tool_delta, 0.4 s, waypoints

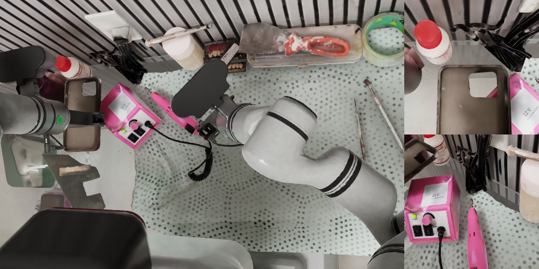R -194 780 151, -47 85 24, 68 18 71, 40. L -416 752 143, 0 99 11, 100 0 2, 3. Camera 855, -26 96 14, 96 26 0

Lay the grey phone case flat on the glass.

R508494509498499497499 L482482500499500510497
